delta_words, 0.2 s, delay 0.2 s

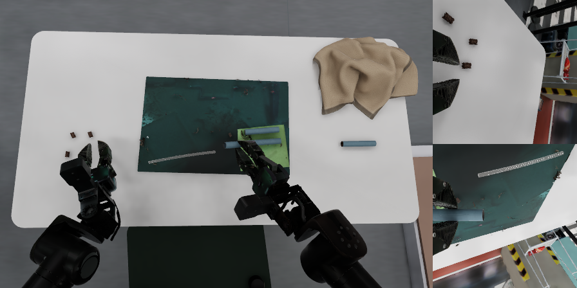R 106 765 131, -45 52 73, 23 -72 65, 17. L -301 811 135, -30 57 77, 93 1 36, 21. Camera 850, 5 98 17, 100 -5 0

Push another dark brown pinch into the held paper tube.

R right 0 close 7 L left 10 down 3 ccw 4 open 1
